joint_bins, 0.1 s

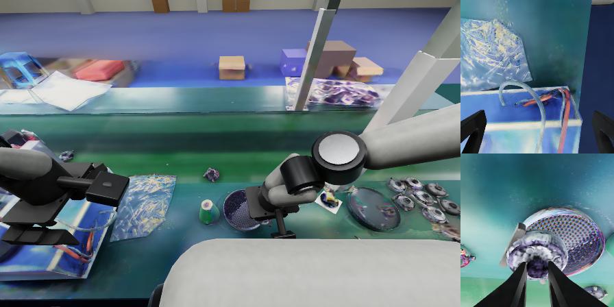R joints -86 49 -103 -139 -44 -6 -62, 268 -19 106, 18 3 -98, -15 99 0, 17. L joints -94 131 -95 -144 -8 4 -79, 206 327 216, -1 -1 -100, -100 1 1, 89. Torso joints 560. Base. Camera 64 60 528, 69 1 -72, 1 -100 -1

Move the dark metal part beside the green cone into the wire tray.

124 144 122 145 123 114 146 0 128 128 128 128 128 128 128 252 128 128 128 128
